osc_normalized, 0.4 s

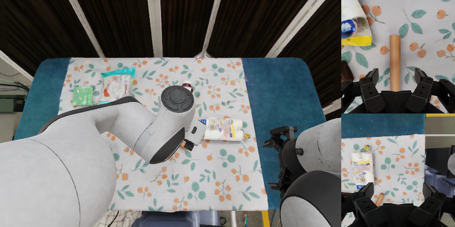R 329 -244 303, -2 0 -100, -100 -1 2, 85. L 433 -9 90, -1 -1 -100, -91 42 0, 64. Camera 277 -1 739, 36 2 -93, 7 -100 1

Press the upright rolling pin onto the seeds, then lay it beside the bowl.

[0.000, 0.000, 0.000, 0.000, 0.000, 0.000, -1.00, 0.003, -0.009, -0.038, 0.000, 0.001, -0.015, -0.51]
